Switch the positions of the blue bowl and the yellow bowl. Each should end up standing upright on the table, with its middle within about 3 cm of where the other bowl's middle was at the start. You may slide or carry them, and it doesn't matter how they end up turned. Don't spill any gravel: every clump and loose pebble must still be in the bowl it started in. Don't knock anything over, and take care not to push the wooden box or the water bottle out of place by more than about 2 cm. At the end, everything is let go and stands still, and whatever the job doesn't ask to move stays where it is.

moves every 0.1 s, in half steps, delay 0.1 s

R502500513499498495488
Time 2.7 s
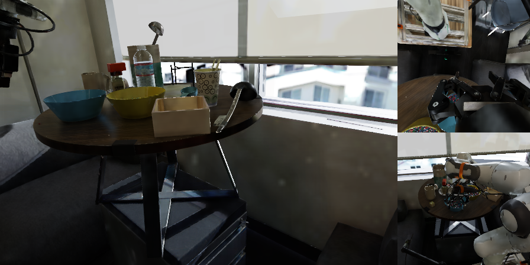C522 R376527401465593490420476554088e357448297

R505500524498496487488
R513500558497490473479
R520500585494486458489
R527498619490484444478
R529498643489482434488
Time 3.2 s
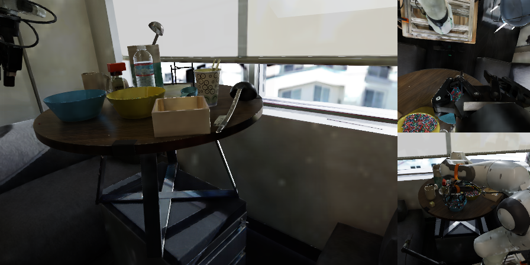C522 R377527406475596489416483551066e357447300

R532498658488482431478
R532498666489484430488
R532510654492490438489
R530520641494494446500
R525532609497498461500
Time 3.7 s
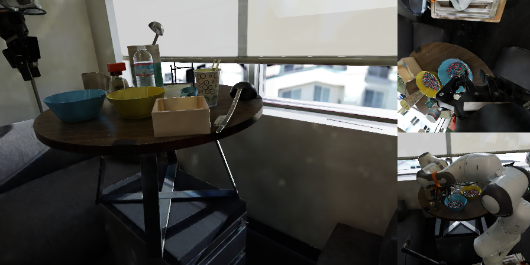C522 R383528432524596483413529539042e362443324

R521540581497500473500
R513526549499502486500
R508510530500502491500
R506496517503502495500
R505488512503500495500
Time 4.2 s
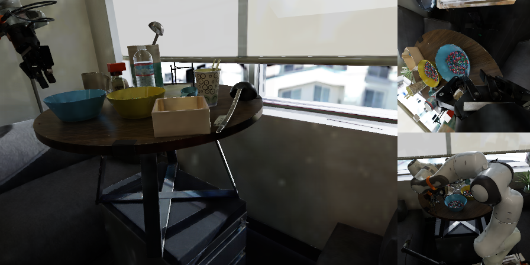C522 R385535443536591481417541537042e368445339

R505488507503500495500
R506490506503500495500
R505494503
R504496500
hold
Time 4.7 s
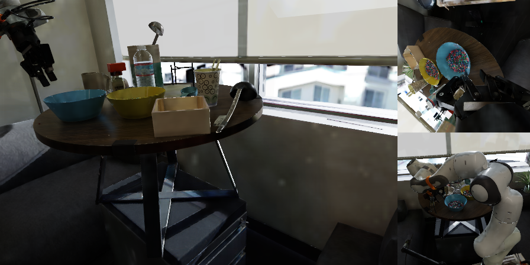C522 R385534444538591483417542538042e368445339

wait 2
R507512495
R516524493
R526548487
R533572482
R534580480
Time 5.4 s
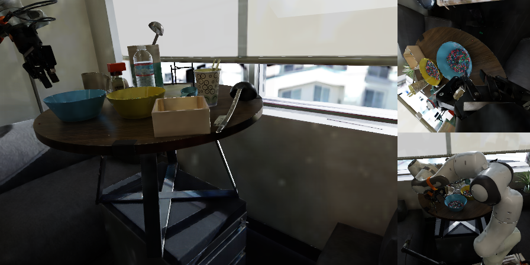C522 R388536444538591482418542538042e368445339

R531580481
R524560486
R515542490
R508526493
R505518496
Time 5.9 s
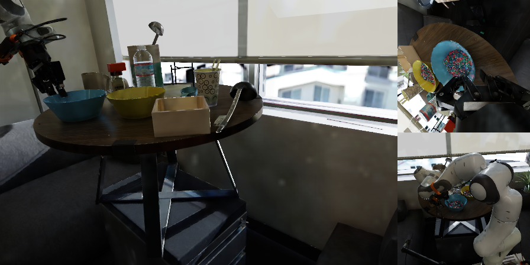C522 R392547441538591482418542538042e369445340

R504512498501500498460
R504510498500500500460
R504510498500500500461
R502510497500500500471
R501508498500500500481
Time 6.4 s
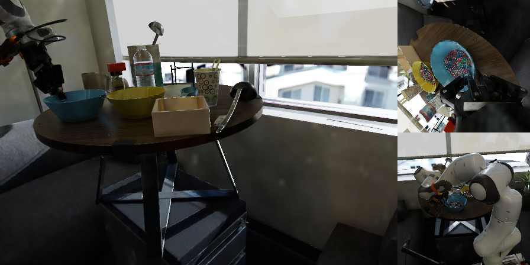C522 R392547441539590482418543538014e369445340

R501506498500500500491
R499498493
R501494487
R501494466
R503494446
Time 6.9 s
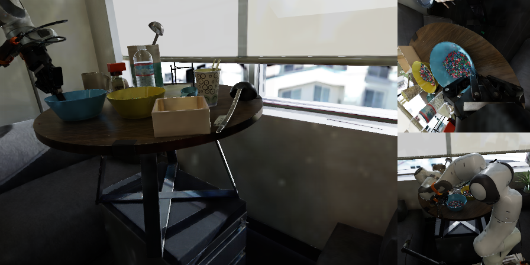C522 R393548441539590482418543538004e369445339

R504494417
R501492393
R502492372
R502492359
R513492351
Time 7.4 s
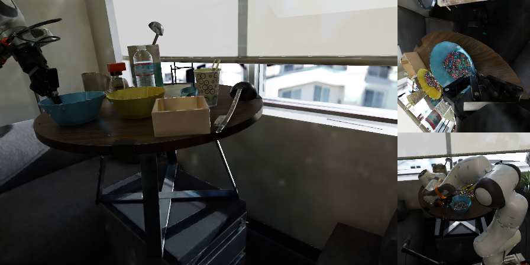C522 R395548430540590481419544539004e365444330

R526492349
R547492361501496505496
R562490374501496505496
R572490403503496506496
R578490427504496505496
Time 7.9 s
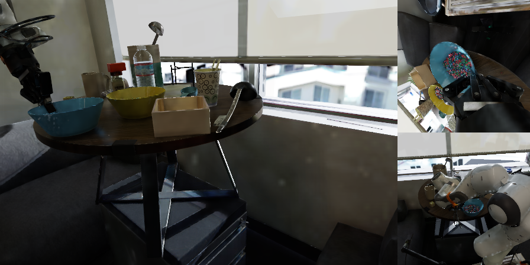C522 R404548407540590480419544539004e358445310

R575490449502496504496
R574492464
R560496476498494499496
R546502485498494499496
R528502491498494499496
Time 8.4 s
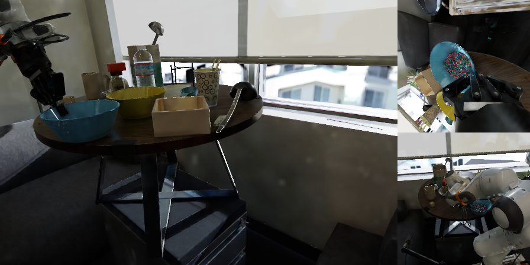C522 R416548400538591482419542541004e356446304

R517502491498494499496
R512502491497494501496
R511500493497494501496
R511500493497494501496
R511500493
R509500492
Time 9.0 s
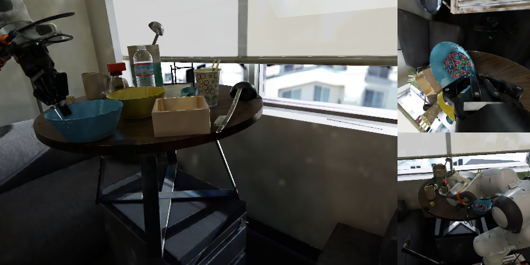C522 R418548400538591482418542539004e356446304

R507502492
R504500493
R501500494
R499500493
R499500495
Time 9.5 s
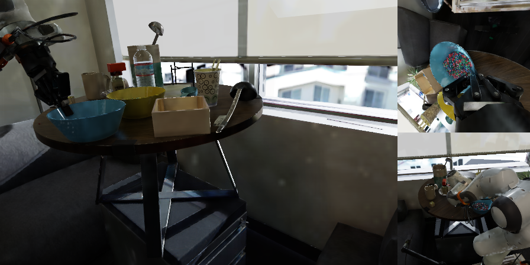C522 R419548399538591483418542538004e355446304

R499500495
R498500496
hold
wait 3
R498500499500500500538
R498500499500500500538
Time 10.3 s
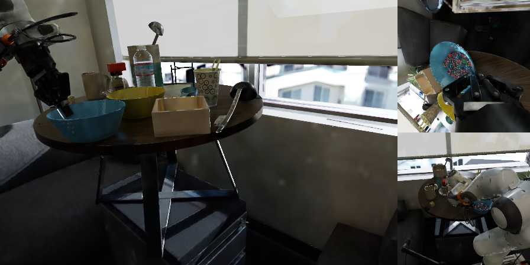C522 R419548399539591483418542538005e355446304

R492482502500500500536
R488458514501500498526
R493426533503492499517
R499400550503484499507
R517406579502470501500
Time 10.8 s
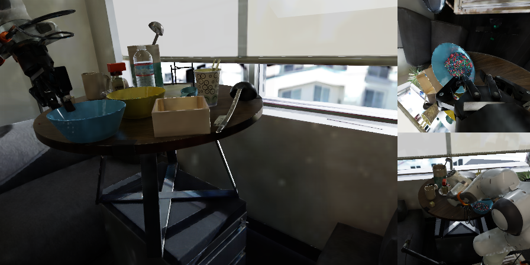C522 R419545398540590482418544536043e354446303

R529424602501460503500
R543454619500452504500
R558478637500446504500
R560494640500446504500
R560502638498448503500
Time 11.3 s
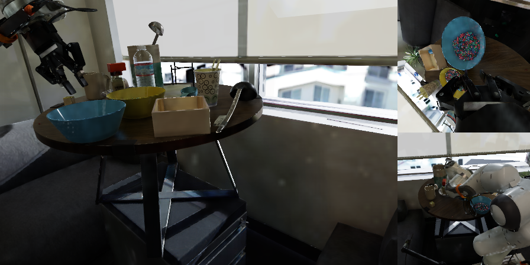C522 R425534413544590494411544513042e357445306

R546510614498460503500
R533518592501470503500
R520512566502482501500
R512504548502490501500
R506494538
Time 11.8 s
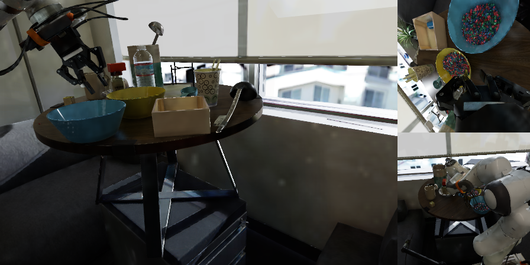C522 R431538426543590502410543493042e364443317

R506490533
R506488531
R506490529
R506494526
R503498518
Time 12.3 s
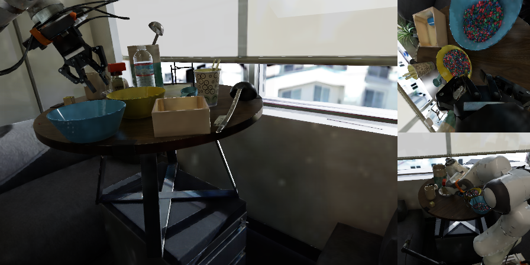C522 R432537428543590503410543492042e365443318

R503502511
R500502504
hold
hold
R498498496
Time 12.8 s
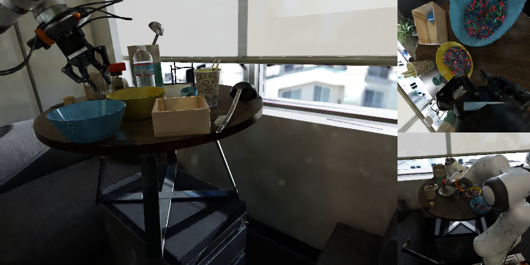C522 R432537431542591504410542491042e367443320

R499498497
R499498497
R499498497
R499498497
R499498497
R499498497
R505514496
R510532494
R520556493
R528578495
R529576498
R523564499
R515542502
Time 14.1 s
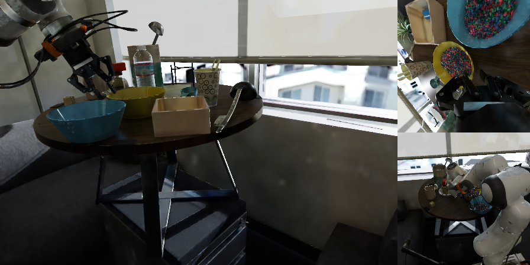C522 R436545430543590504410543490042e369443322

R509524500
R507514499502504501460
R505508499502504501460
R505508499502504501461
R504508498502504501471
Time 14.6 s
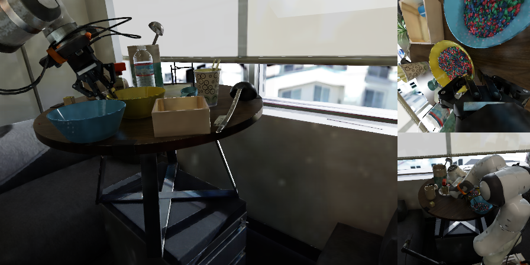C522 R437548431542590504410543490024e370443325

R504508498502504501481
R501508498500502500491
R498500499
R498492499
R498478499
R498464499
R498464499
R498464499
R498464499
R498464499
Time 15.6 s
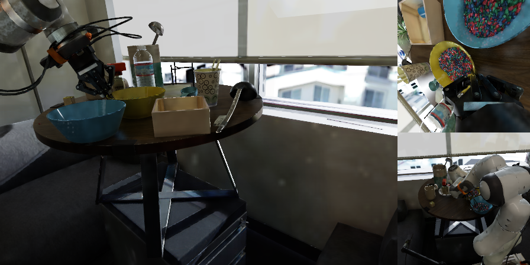C522 R437548430542590504410543492004e370443325

R498466499
R496472500
R496484500
R497494498
hold
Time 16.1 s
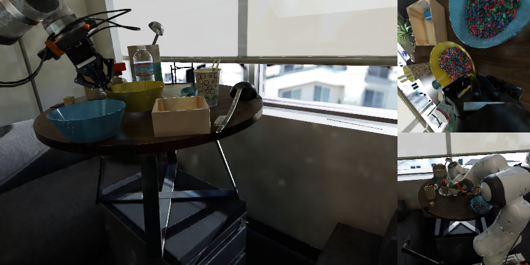C522 R437543430543590504410543493004e369443323

R498506499
R500506500
R500506500
R500506500
R500506500
R500506500
R499504502
R501504503
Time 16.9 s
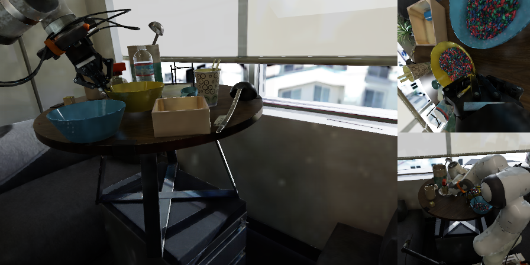C522 R437543430542590504410543492004e369443323

R501502503
R501502503
R494494506
R487484506
R469470510
R455458511
R431456512
R415460512
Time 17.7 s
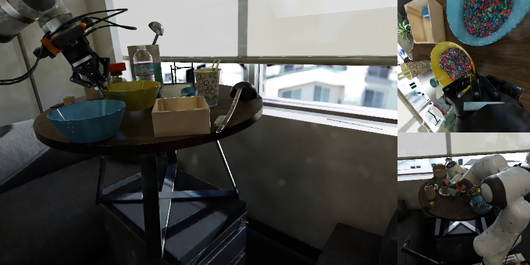C522 R433542432541591504410542491004e368443322

R400470510
R392478508502506497496
R387484505502506497496
R385486499502506497496
R389494492501508498496
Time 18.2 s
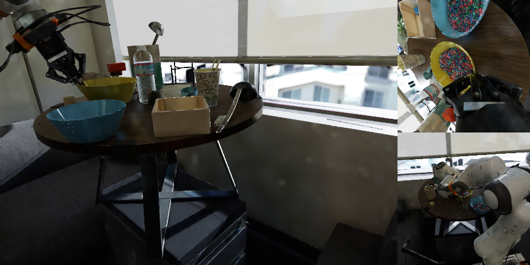C522 R413539436541591505410541489004e365443320

R393502485501508498496
R405516481502508497496
R415526475502508497496
R434534474502508497496
R449538473502508497496
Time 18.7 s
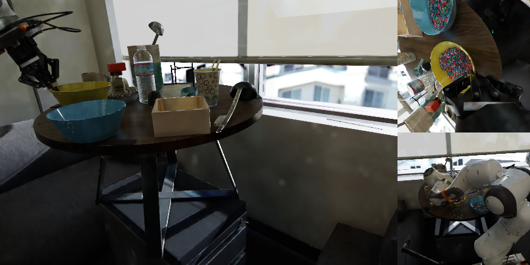C522 R393542435541591505409541489004e362443318

R471532479502506497496
R485528487504506498496
R496518495504506498496
R501512498505504499496
R501512498504504498496
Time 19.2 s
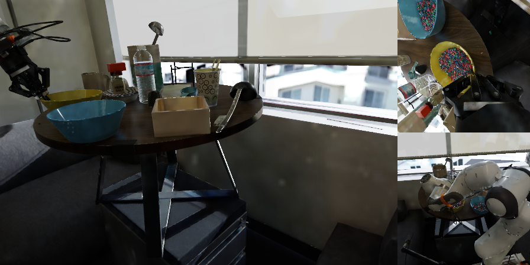C522 R387547433541591503409541490004e362443318

R501512498504504498496
R501512498504504498496
R501510498504504498496
R502510497504504498496
R502510497
R502510497
R504508498
R505506496
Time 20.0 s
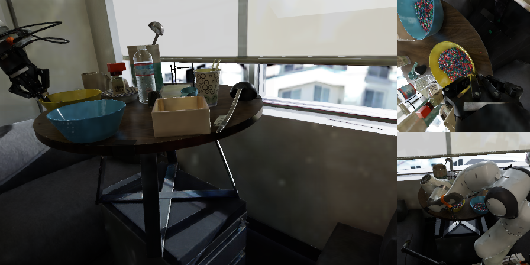C522 R387548433541591504409541492004e362443318

R506506497
R506506497
R506506497
R506504497
R505504499
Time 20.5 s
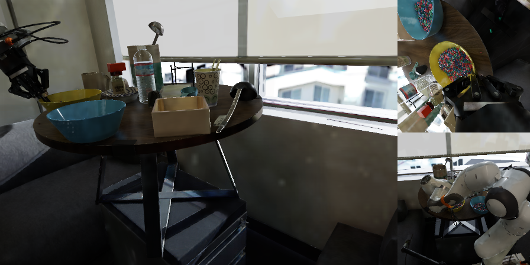C522 R387548433542591505410542492004e361443318

R504504498
R504504498
R502504497
R502504497
R501504498
R501504498
R501504498
R501504498
R499504497
R499504497
R499504497498500499538
R499504497498500499538
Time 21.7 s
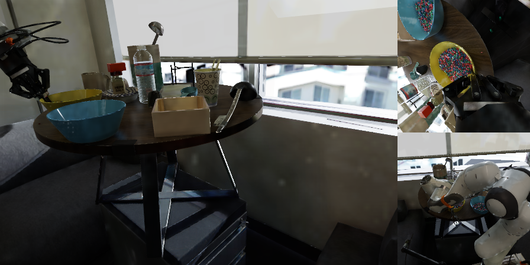C522 R387548433542590505410543492005e361443318

R493486496498500499537
R481460505502500501526
R477424492502502501517
R476394470502506501508
R483394433502514501500
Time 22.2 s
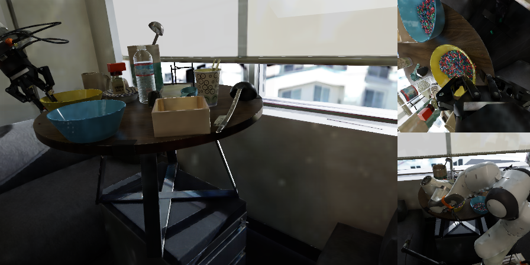C522 R388548430543590503410544493042e360444316

R489406402502518504500
R514434379501522505500
R535458366501526505500
R562472372503528506500
R579480382503528506500
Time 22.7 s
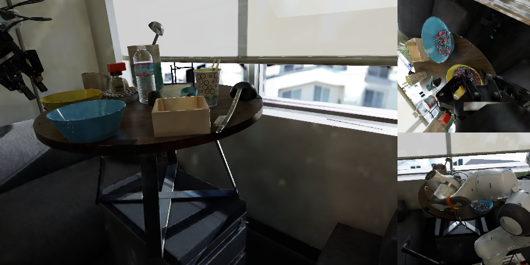C522 R394537414546589496411546507042e356447301

R587482407504526509500
R590482427503522506500
R571488455501514505500
R552496474501506503500
R526496492
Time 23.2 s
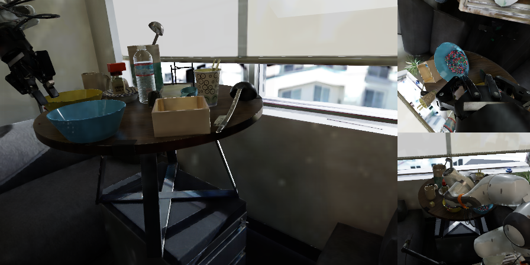C522 R411538397542590488413544524042e352451292

R510490503
R501484510502494504500
R498480512502494504500
R499480513502494504500
R499480513502494504500
R498480512502494504500
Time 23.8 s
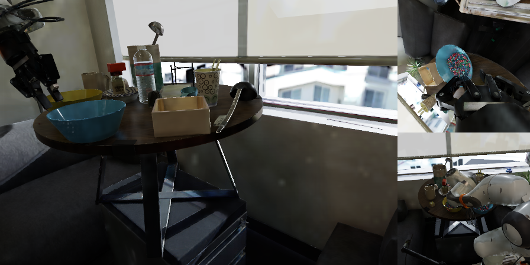C522 R414539396542590487414544525042e352451292

R497482510502496504500
R494488506
R492496502
R489502499
R490504497
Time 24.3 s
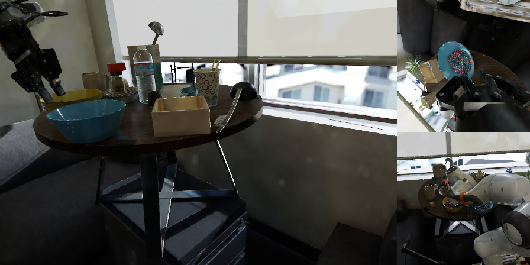C522 R414537398542590490413543523042e352451292

R491504495
R494504494
R497502494
R499502495
R500500496
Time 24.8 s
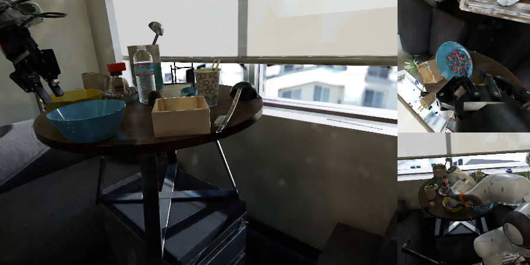C522 R413537398541591490412542524042e352451292

hold
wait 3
R504516498
R510532494
R520554493
R530570496
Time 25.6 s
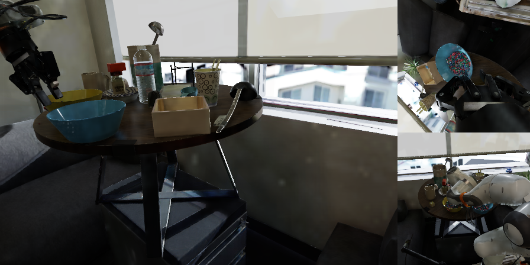C522 R413539396540591488412542524042e352451291

R532564500
R533552503501498494500
R530534508501498494500
R525520509502498492500
R522510510502500492460
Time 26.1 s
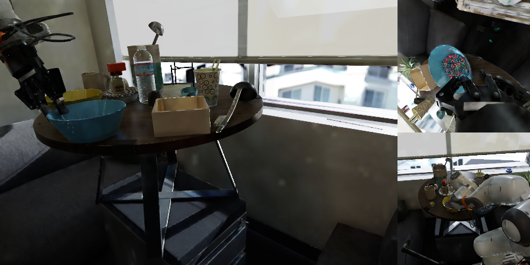C522 R415547394539592489411540523042e353450293

R522506510501500494460
R522506510501500494461
R522504510501500494471
R517506510501500494481
R509506508502502497491
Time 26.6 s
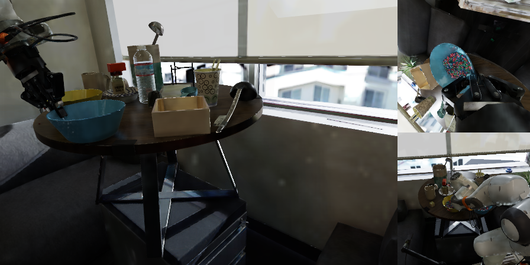C522 R417548395540591489412542522007e353450293

R503498506
R500490504
R500476504
R500462504
R500462504
R499464502
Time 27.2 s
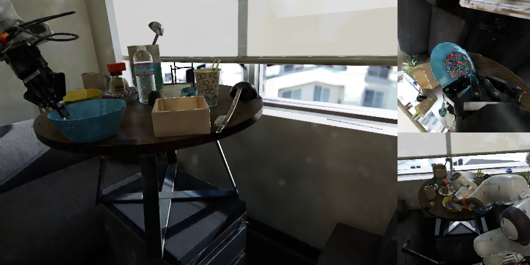C522 R418547395541590490412543523004e353450294

R498468499
R499472495
R497474494
R497474494
R496476495
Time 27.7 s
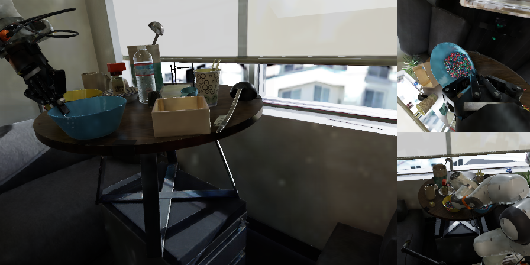C522 R418546396542590490413543524004e353450294

R495482497
R493490496
R492496498
R492500498
R494502499
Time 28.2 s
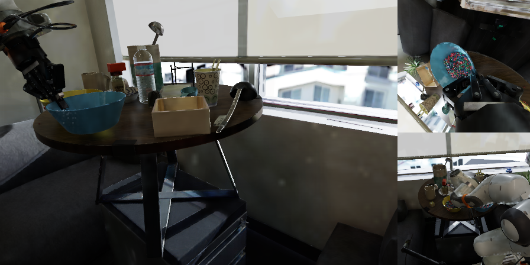C522 R419542396542590489413543524004e352450293

R496504500
R498504499
R498504499
R498504499
R498504499
hold
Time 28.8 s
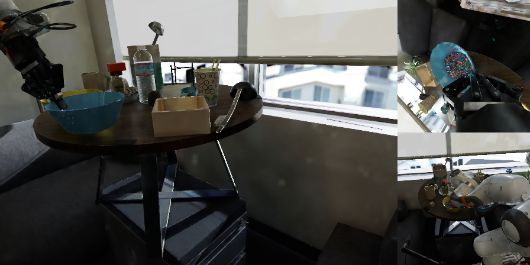C522 R418542396541590490413543523004e352450293

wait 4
R509486512500504500496
R518470524500508500496
R540452555500518500496
R561438583500530500496
R579456621497542501496
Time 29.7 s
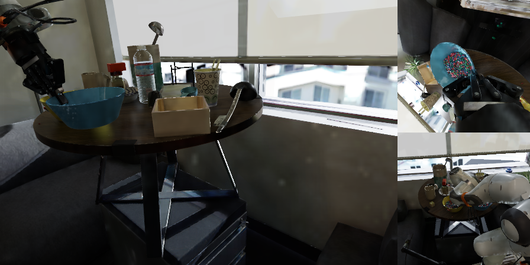C522 R420538398542590490413543526004e353449296

R590480650494550503496
R590504673493556505496
R589520687493558505496
R582528683494556503496
R575530672492552502496
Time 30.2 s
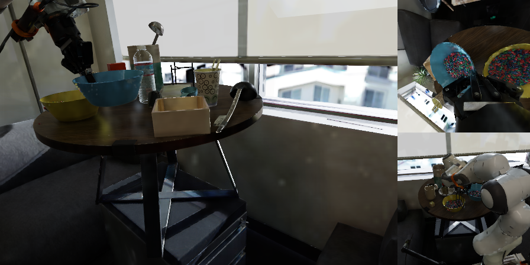C522 R429531418537591482422541546004e364443320

R563540635492542498496
R553552604493534496496
R543566566493522496496
R533572535494516494496
R528568516494510494496
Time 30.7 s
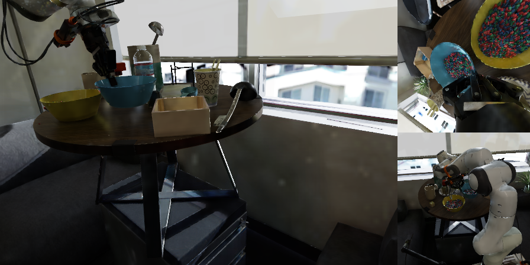C522 R436539442529592473432539562004e381448347

R525560509495508493496
R525546509498506492496
R523538508499506490496
R523528508500504491496
R522524506499504493496
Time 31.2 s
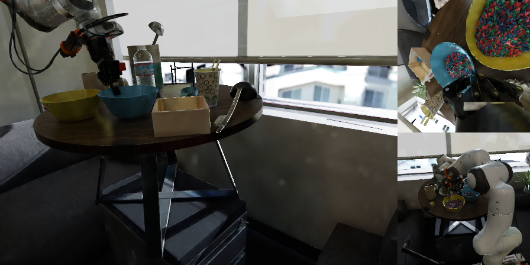C522 R437546443528592471433540563004e384450352

R520522505499504493496
R521522503498504492496
R521522503498504492496
R521522503498504492496
R519520504499504495496
R511514504
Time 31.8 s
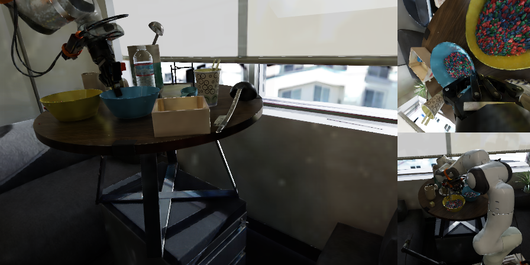C522 R438547443530591470435542563004e384451352

R510506503
R505506503
R503506502
R503506502
R502506501
R502506501
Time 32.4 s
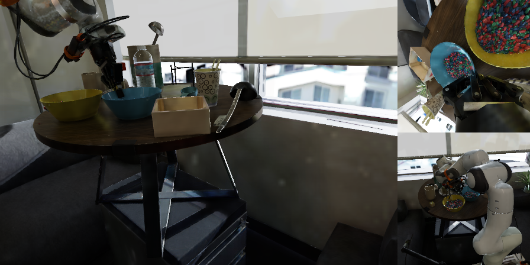C522 R439548443531590470436543564004e385451353

R500504500
R498504499
R498504499
R498504499
R498504499
R498504499
R498504499
R498504499500498500538
R498504499500498500538
R497492501500500500536
R495474501500498500526
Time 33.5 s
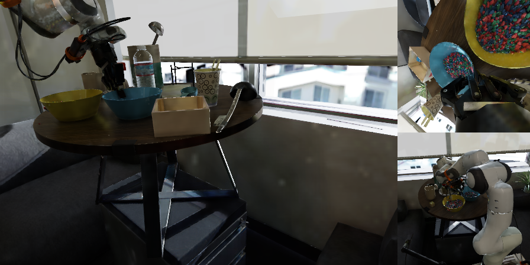C522 R440549443530590469436543564021e386451354

R492440507503498499517
R489412507501498498507
R484392504500500500513
R479380500499498502513
R480394495499498502540
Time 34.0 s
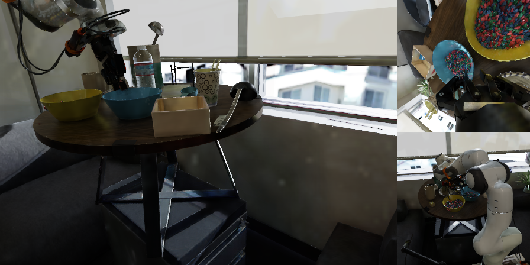C522 R440542446531590470437543565045e385452354

R477410492498496503540
R479440488499496506531
R480460486499496506522
R479472484499498506512
R479474484498498508500
